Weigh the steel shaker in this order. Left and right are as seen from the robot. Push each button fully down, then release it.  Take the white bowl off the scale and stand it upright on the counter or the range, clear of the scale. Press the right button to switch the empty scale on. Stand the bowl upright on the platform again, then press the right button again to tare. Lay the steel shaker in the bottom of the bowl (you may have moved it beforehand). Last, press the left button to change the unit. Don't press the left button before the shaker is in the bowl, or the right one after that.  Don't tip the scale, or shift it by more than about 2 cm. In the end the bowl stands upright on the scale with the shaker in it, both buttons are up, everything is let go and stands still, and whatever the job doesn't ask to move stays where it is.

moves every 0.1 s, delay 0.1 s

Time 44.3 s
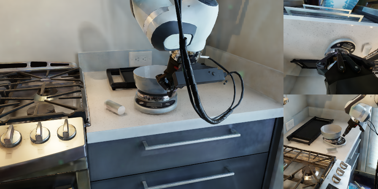C522 R522575450484587547406500467000e462464339

R490427465496495500514
R478430466494491499511
R451450475490482496534
R430469484487475493525
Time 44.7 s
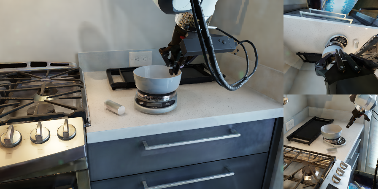C522 R520553442482589543409500459015e457452333

R419494493486473492540
R416510500487473492533
R426527504490478494531
R439537504492483496522
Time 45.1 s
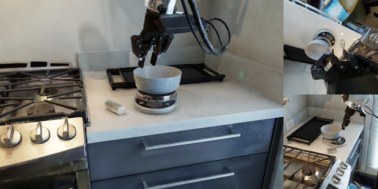C522 R495554442480595525423500436053e448445333

R457544506496490497513
R471549509499495497500
R478552513
R481555516
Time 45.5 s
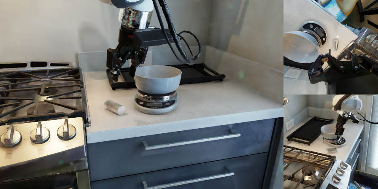C522 R482567442480596518429498429066e445447338

R485546516
R488537516
R495522514
R500510512
